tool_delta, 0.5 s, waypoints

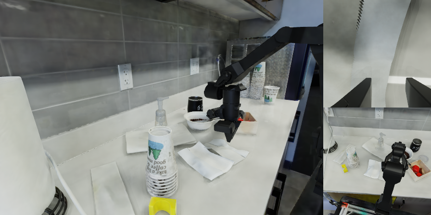R 253 324 586, 4 100 -4, 60 0 80, 24. Camera 367, -1 31 95, 100 4 0

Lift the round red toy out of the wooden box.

R496553407497508526513
